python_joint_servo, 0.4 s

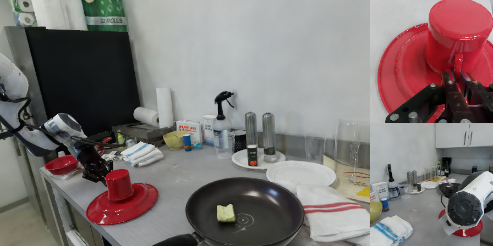R joints 47 29 -13 -115 -42 110 -40, 501 143 66, 12 -77 -63, -98 -17 2, 10. Camera 206 -624 441, 66 71 -23, 70 -70 -12
arm.servo_j([0.821, 0.498, -0.236, -2.007, -0.726, 1.916, -0.693])
arm.gripper.move(0.010)

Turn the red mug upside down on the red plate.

arm.servo_j([0.821, 0.507, -0.227, -1.986, -0.743, 1.905, -0.666])
arm.gripper.move(0.000)
